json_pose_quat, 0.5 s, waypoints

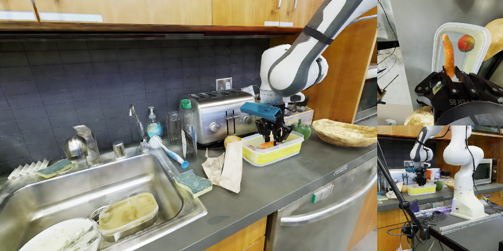R 498 6 46, -2 -8 -100, 100 5 -2, 33. Camera 80 531 366, 86 -38 -35, -43 -90 -6
{"arm": {"position": [0.498, 0.006, 0.046], "rotation": [0.020, 0.687, 0.726, -0.035], "gripper": 0.033}}

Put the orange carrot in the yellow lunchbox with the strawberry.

{"arm": {"position": [0.500, 0.007, 0.041], "rotation": [0.026, 0.688, 0.725, -0.026], "gripper": 0.000}}
